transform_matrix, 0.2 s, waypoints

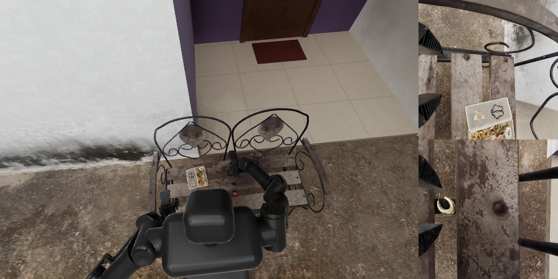R 415 -197 33, 10 0 -99, 1 -100 0, 46. L 232 230 202, 53 3 -84, 1 -100 -3, 52. Camera -14 -9 1477, 45 -3 -89, -10 -100 -2
right matrix: 0.995 0.014 0.103 0.415 0.014 -1.000 0.001 -0.197 0.103 0.001 -0.995 0.033; gripper: 0.046
left matrix: 0.845 0.009 0.534 0.232 -0.009 -0.999 0.030 0.230 0.534 -0.031 -0.845 0.202; gripper: 0.052

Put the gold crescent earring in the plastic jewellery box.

right matrix: 0.995 0.012 0.100 0.413 0.011 -1.000 0.004 -0.196 0.100 -0.003 -0.995 0.033; gripper: 0.047
left gripper: 0.053
